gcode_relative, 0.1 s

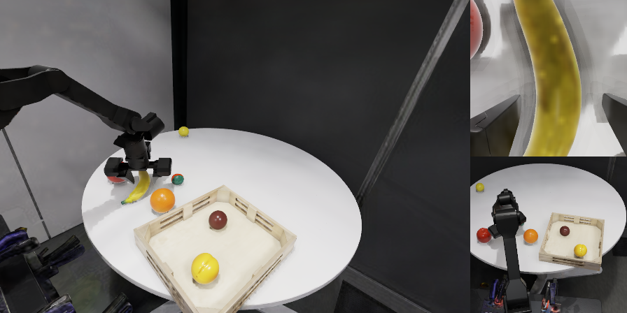R 451 137 38, 22 19 -96, 70 -71 2, 62. Camera 127 -410 475, 75 47 -47, 58 -81 11

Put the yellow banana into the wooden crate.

G91 G1 X0.3 Y0.3 Z-2.4 A0.0 B0.0 C0.0 S61.4
